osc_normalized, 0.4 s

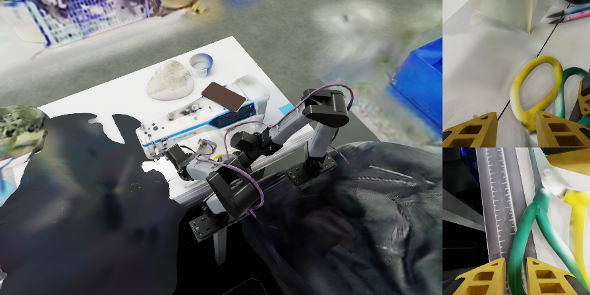R 139 84 13, 9 60 -80, 99 -16 -1, 13. L 213 144 59, 39 -62 -68, -84 -54 1, 28. Camera -317 379 1100, 46 -25 -85, -48 -88 0

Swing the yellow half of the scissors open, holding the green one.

[0.000, 0.000, 0.000, 0.000, 0.000, 0.000, 1.00, 0.023, -0.073, -0.068, -0.026, 0.009, -0.049, 0.39]
